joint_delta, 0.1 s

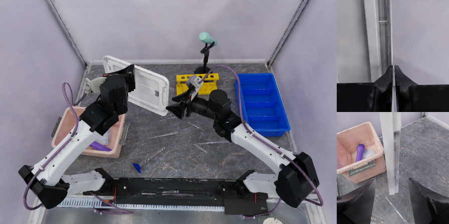R joints 37 73 52 18 -28 9, 276 10 290, 42 91 -5, 89 -42 -20, 49. L joints -38 67 74 -18 -46 -93, 352 158 409, 98 14 -14, 15 -7 99, 2. Camera -154 -13 967, 50 4 -87, 3 -100 -4

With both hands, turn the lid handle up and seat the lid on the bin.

R511521521518520496501 L500500500500500500498
